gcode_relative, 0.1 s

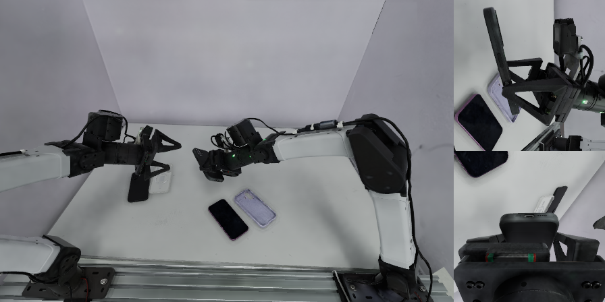R 321 62 128, 23 73 -65, -40 68 62, 75. L 272 176 223, 39 -82 -42, -2 -47 88, 99. Camera -198 11 652, 76 0 -65, 1 -100 2

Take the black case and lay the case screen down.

T1 G91 G1 X2.7 Y3.5 Z-6.8 A-3.6 B-1.7 C0.5 S50.1
T2 G91 G1 X0.0 Y0.0 Z0.0 A0.0 B0.0 C0.0 S98.9
